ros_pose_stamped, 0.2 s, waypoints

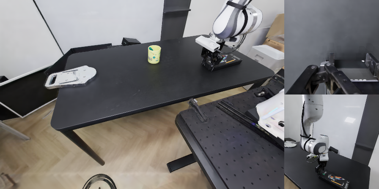R 426 -62 26, 0 -1 -100, 100 2 0, 58. Camera -55 535 457, 65 -21 -73, -32 -95 -2
pose: {position: {x: 0.4261, y: -0.0615, z: 0.0264}, orientation: {x: 0.698, y: 0.716, z: -0.004, w: 0.005}}
gripper: {position: 0.0578}

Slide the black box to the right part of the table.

pose: {position: {x: 0.4248, y: -0.1037, z: 0.0213}, orientation: {x: 0.685, y: 0.728, z: 0.001, w: -0.001}}
gripper: {position: 0.0582}
